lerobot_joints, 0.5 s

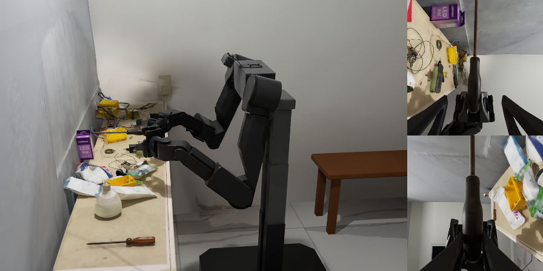R joints -19 15 27 -115 -116 -33 22, 534 17 168, 52 86 -1, 0 -1 -100, 22. L joints 15 -13 -5 114 108 37 -49, 545 76 170, 48 -88 0, 1 0 100, 70. Torso joints 66. Base. Camera 485 1768 787, -10 -93 -34, -99 10 0
{"right_j1.pos": -19.3, "right_j2.pos": 15.4, "right_j3.pos": 26.9, "right_j4.pos": -114.8, "right_j5.pos": -115.7, "right_j6.pos": -33.4, "right_j7.pos": 22.0, "right_grip.pos": 22, "left_j1.pos": 15.0, "left_j2.pos": -13.1, "left_j3.pos": -5.0, "left_j4.pos": 113.8, "left_j5.pos": 107.8, "left_j6.pos": 37.4, "left_j7.pos": -49.0, "left_grip.pos": 70, "t1.pos": 65.7, "forward.pos": 0.0, "left.pos": 0.0, "turn_left.pos": 0.0}

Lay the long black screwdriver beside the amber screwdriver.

{"right_j1.pos": -19.3, "right_j2.pos": 15.3, "right_j3.pos": 26.8, "right_j4.pos": -115.0, "right_j5.pos": -116.2, "right_j6.pos": -33.6, "right_j7.pos": 22.0, "right_grip.pos": 0, "left_j1.pos": 15.3, "left_j2.pos": -13.1, "left_j3.pos": -5.2, "left_j4.pos": 113.7, "left_j5.pos": 107.8, "left_j6.pos": 37.4, "left_j7.pos": -48.9, "left_grip.pos": 70, "t1.pos": 65.7, "forward.pos": 0.0, "left.pos": -0.1, "turn_left.pos": 0.0}
